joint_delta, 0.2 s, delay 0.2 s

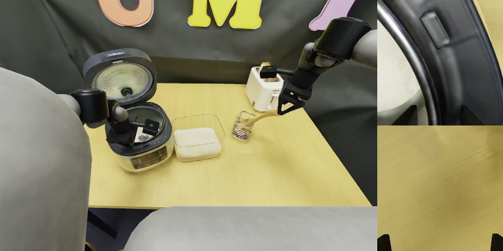R joints -54 65 -44 -123 7 72 -70, 479 -237 280, 7 10 -99, 87 -49 2, 57. L joints -52 78 -67 -127 -7 36 -56, 417 259 171, 9 -1 -100, -99 4 -9, 25. Torso joints 640. Base. Camera 64 60 623, 69 0 -72, 0 -100 0

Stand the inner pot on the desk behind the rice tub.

R500500500500500500500501 L500500499500495500502475 B500500500
